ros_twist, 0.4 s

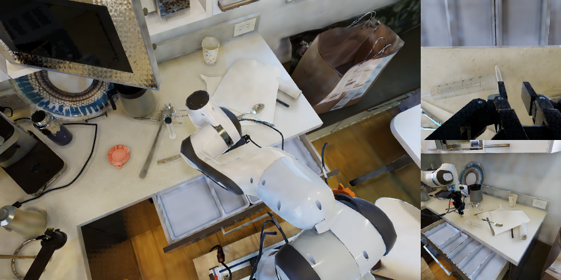R 477 58 106, -5 -21 -98, -1 98 -21, 25. Camera 108 236 1030, 40 -15 -90, -35 -94 0

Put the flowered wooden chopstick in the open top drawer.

twist: {linear: {x: 0.250, y: -0.001, z: -0.043}, angular: {x: 0.26, y: -0.18, z: -0.62}}
gripper: {position: 0.024}
